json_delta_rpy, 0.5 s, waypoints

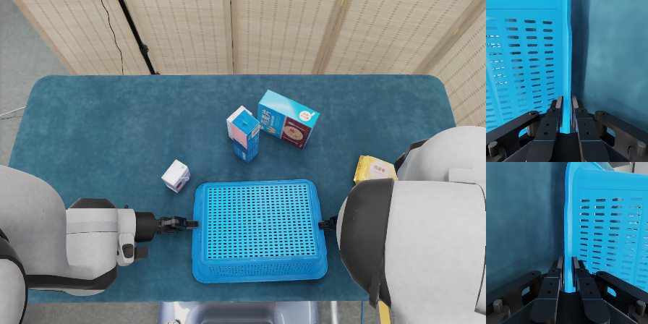R 349 -251 28, 0 83 -56, 2 56 83, 10. L 355 114 25, 12 -82 -55, -4 55 -83, 10. Camera 209 -27 830, 38 0 -92, -1 -100 0

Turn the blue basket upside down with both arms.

{"right": {"position": {"x": 5.5, "y": -5.2, "z": 9.0}, "rotation": {"roll": 1.8, "pitch": -2.4, "yaw": -0.4}, "grip": 0.29}, "left": {"position": {"x": 2.4, "y": 0.3, "z": 13.4}, "rotation": {"roll": -1.7, "pitch": -1.8, "yaw": 0.7}, "grip": 0.29}}
